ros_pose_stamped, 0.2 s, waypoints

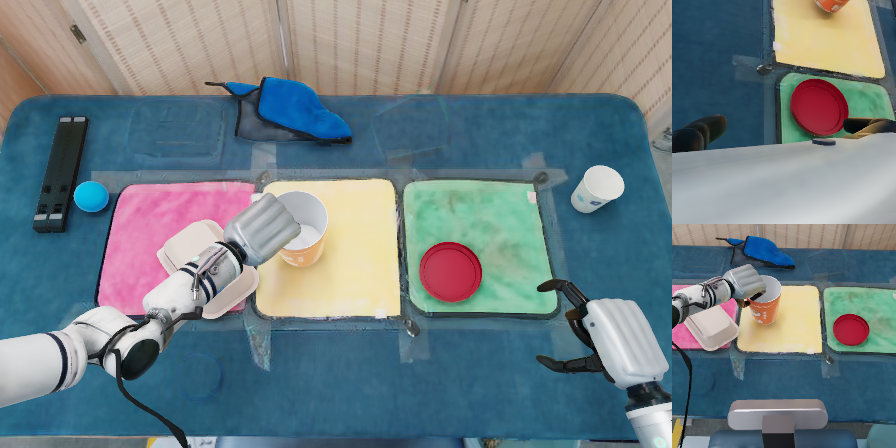R 344 -303 186, 28 65 -70, 94 -6 32, 88, tips -6 79 140, -13 154 146, -20 83 87, -35 85 76, -54 85 73. L 500 101 123, 5 -5 -100, 72 -69 7, 2, tips 0 103 111, 20 110 140, 23 82 86, 33 89 71, 50 88 64. Camera 212 -13 850, 41 1 -91, -2 -100 -2
right_pose: {position: {x: 0.3441, y: -0.3027, z: 0.1857}, orientation: {x: -0.631, y: -0.674, z: -0.362, w: 0.129}}
right_gripper: {position: 0.0880}
right_thumb: {thumb_x: -0.0064, thumb_y: 0.0786, thumb_z: 0.1400}
right_index: {index_x: -0.0132, index_y: 0.1543, index_z: 0.1458}
right_middle: {middle_x: -0.0201, middle_y: 0.0830, middle_z: 0.0875}
right_ring: {ring_x: -0.0355, ring_y: 0.0853, ring_z: 0.0755}
right_little: {little_x: -0.0543, little_y: 0.0852, little_z: 0.0729}
left_pose: {position: {x: 0.5002, y: 0.1011, z: 0.1225}, orientation: {x: 0.920, y: 0.390, z: 0.013, w: 0.030}}
left_gripper: {position: 0.0023}
left_thumb: {thumb_x: 0.0000, thumb_y: 0.1031, thumb_z: 0.1108}
left_index: {index_x: 0.0201, index_y: 0.1097, index_z: 0.1400}
left_middle: {middle_x: 0.0225, middle_y: 0.0822, middle_z: 0.0858}
left_ring: {ring_x: 0.0334, ring_y: 0.0886, ring_z: 0.0706}
left_little: {little_x: 0.0501, little_y: 0.0878, little_z: 0.0642}

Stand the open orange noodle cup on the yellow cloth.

right_pose: {position: {x: 0.3434, y: -0.3031, z: 0.1857}, orientation: {x: -0.631, y: -0.672, z: -0.364, w: 0.133}}
right_gripper: {position: 0.0940}
right_thumb: {thumb_x: -0.0063, thumb_y: 0.0798, thumb_z: 0.1393}
right_index: {index_x: -0.0133, index_y: 0.1536, index_z: 0.1459}
left_pose: {position: {x: 0.4924, y: 0.1152, z: 0.1425}, orientation: {x: 0.920, y: 0.391, z: 0.014, w: 0.033}}
left_gripper: {position: 0.0000}
left_thumb: {thumb_x: 0.0001, thumb_y: 0.1030, thumb_z: 0.1110}
